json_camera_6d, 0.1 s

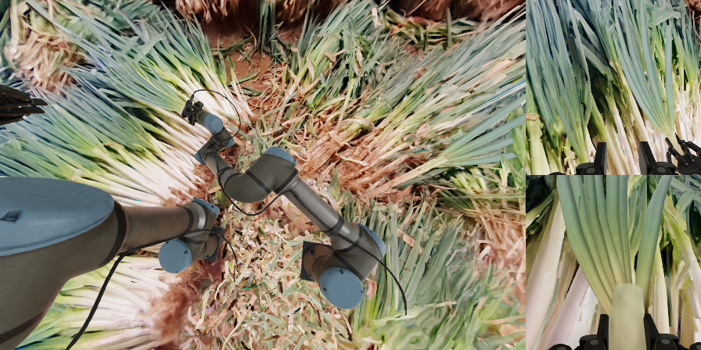R -421 -378 859, -66 -48 58, 48 -86 -17, 30. L -715 -219 467, 5 -41 91, 75 -59 -31, 30. Camera 947, -7 -21 -98
{"right": {"position": [-0.421, -0.378, 0.859], "rotation": [-0.578, -0.172, -0.797, 0.484, -0.859, -0.166], "gripper": 0.030}, "left": {"position": [-0.715, -0.219, 0.467], "rotation": [-0.664, -0.695, -0.275, 0.746, -0.589, -0.311], "gripper": 0.030}}

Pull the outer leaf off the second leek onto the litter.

{"right": {"position": [-0.422, -0.378, 0.861], "rotation": [-0.573, -0.168, -0.802, 0.486, -0.858, -0.168], "gripper": 0.030}, "left": {"position": [-0.715, -0.219, 0.467], "rotation": [-0.665, -0.695, -0.275, 0.745, -0.590, -0.312], "gripper": 0.030}}
